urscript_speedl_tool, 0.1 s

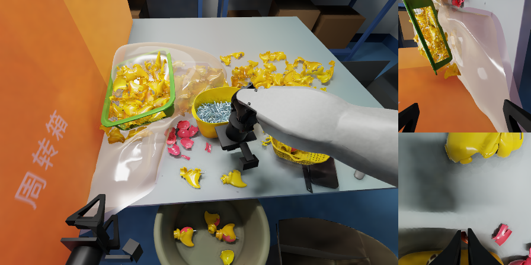R 104 488 288, -4 100 7, -96 -2 -27, 7. L -215 458 93, 0 32 95, 1 95 -32, 89. Camera 537, 1 82 58, 100 -1 0

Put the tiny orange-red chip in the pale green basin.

speedl(in_tool([0.096, 0.043, -0.081, 0.01, 0.03, 0.56]), a=5) # right
rq_move(251) # right
speedl(in_tool([0.000, 0.000, 0.000, 0.00, 0.00, 0.00]), a=5) # left
rq_move(0) # left
